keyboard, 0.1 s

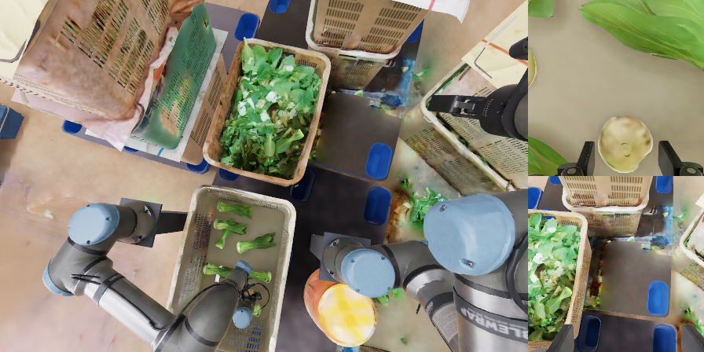R 353 456 216, 6 88 47, 99 2 -17, 88. L -151 1359 -408, -1 100 0, 94 0 35, 56. Camera 1533, -6 98 18, 100 6 0

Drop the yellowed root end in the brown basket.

L> z6
